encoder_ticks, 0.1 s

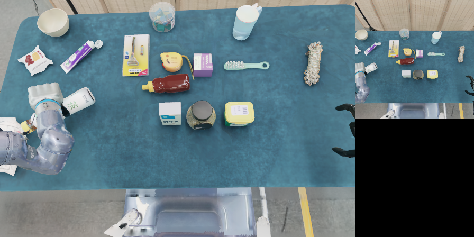R joints 16 -72 -16 -99 -74 101 -2, 310 -379 173, 37 54 -76, 89 2 45, 92, tips -33 76 127, -43 155 129, -41 81 83, -51 85 62, -65 76 51. L joints -55 -78 -9 -96 -13 77 55, 413 396 75, -3 6 -100, 84 55 0, 53, tips -16 89 123, -6 134 146, 11 77 95, 23 85 78, 40 86 69. Camera 150 0 715, 33 4 -94, 1 -100 -4
2229,1223,1861,926,1205,3201,2021,92,-33,76,127,-43,155,129,-41,81,83,-51,85,62,-65,76,51,1420,1162,1944,955,1904,2922,2672,53,-16,89,123,-6,134,146,11,77,95,23,85,78,40,86,69

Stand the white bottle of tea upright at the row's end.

2229,1223,1861,926,1205,3201,2021,97,-33,76,127,-43,155,129,-41,81,83,-51,85,62,-65,76,51,1421,1219,2004,869,2035,2908,2689,25,-16,89,123,-6,134,146,11,77,95,23,85,78,40,86,69
